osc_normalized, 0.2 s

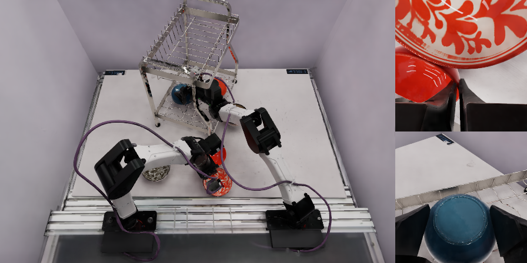R 573 118 112, 63 78 -4, 78 -63 1, 85. L 223 28 49, 12 -21 -97, -50 83 -24, 5. Camera -177 25 969, 51 2 -86, 0 -100 -3

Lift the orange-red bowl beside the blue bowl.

[-0.008, -0.006, 0.052, 0.000, 0.000, 0.000, -0.99, 0.038, -0.075, 0.128, -0.093, -0.056, 0.035, 1.00]
